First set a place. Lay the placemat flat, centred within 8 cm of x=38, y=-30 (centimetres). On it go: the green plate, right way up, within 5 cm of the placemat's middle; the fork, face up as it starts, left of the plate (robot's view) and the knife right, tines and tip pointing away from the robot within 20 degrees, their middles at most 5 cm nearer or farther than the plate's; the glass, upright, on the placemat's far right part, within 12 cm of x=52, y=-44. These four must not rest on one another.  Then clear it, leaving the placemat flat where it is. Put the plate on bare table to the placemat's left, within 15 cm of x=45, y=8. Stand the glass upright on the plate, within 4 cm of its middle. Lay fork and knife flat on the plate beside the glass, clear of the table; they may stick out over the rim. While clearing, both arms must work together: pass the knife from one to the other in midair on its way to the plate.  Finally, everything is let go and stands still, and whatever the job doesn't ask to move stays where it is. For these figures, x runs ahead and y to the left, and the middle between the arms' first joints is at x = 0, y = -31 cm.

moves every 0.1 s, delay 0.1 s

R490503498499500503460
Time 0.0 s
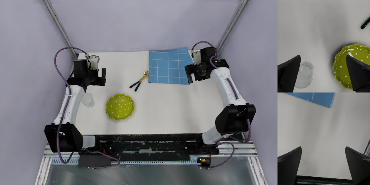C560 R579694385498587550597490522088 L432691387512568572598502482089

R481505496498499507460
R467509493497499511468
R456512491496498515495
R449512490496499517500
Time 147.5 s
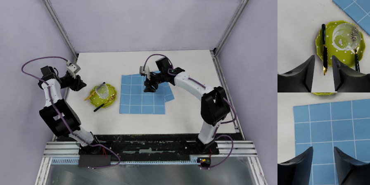C560 R501703377419558506508502600043 L409697385557553563574499433033

L500502500
L500502500
L500502500
L500502500
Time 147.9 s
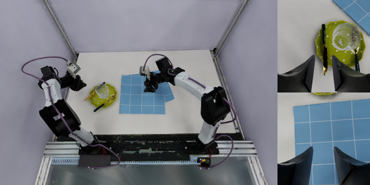C560 R501703377419558506508502600043 L409697385557553563574499433033

L500502500
L500502500
L500502500
L500502500
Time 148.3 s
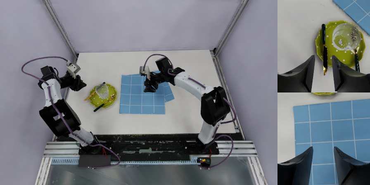C560 R501703377419558506508502600043 L409697385557553563574499433033

L500502500
L500502500
L500502500
done
